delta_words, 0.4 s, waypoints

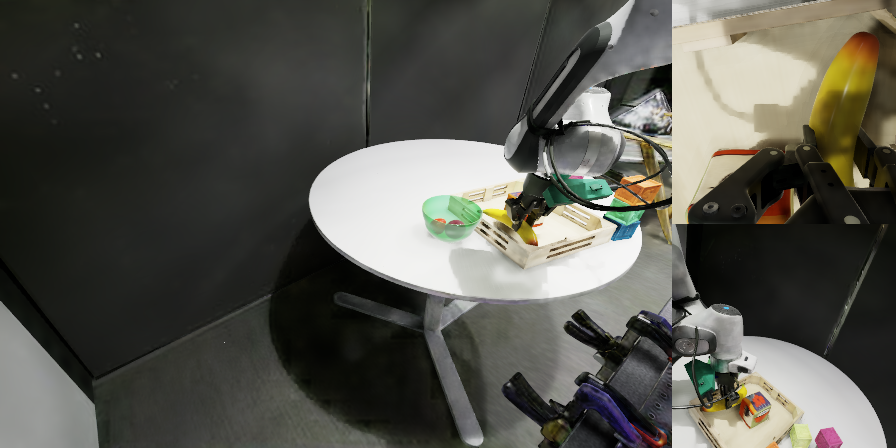R 462 490 689, 0 99 15, -99 3 -15, 32. Camera 542, -2 56 83, 100 4 0

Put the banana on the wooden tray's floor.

R left 2 down 13 away 7 tipleft 1 close 17
